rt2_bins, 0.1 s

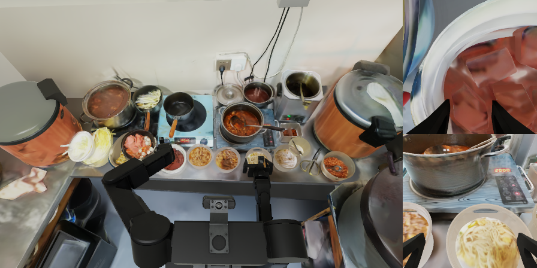R 440 -221 147, 92 1 -39, 1 -100 0, 99. L 459 266 72, 4 13 -99, 28 -95 -11, 43. Camera -86 38 1331, 50 2 -87, 2 -100 -1

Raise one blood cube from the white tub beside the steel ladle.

0 128 128 128 128 128 128 2 128 128 128 128 128 128 146
